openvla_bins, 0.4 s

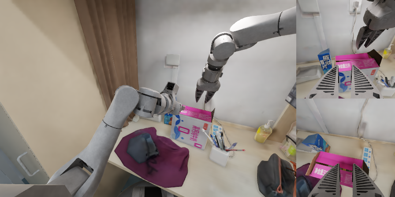R 315 11 703, 11 62 77, 96 12 -24, 38. L 171 43 655, 52 10 85, 81 27 -53, 39. Base. Camera 647, 0 -89 -46

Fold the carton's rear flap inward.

129 128 128 128 128 128 85 129 124 127 129 128 127 86 128 128 128
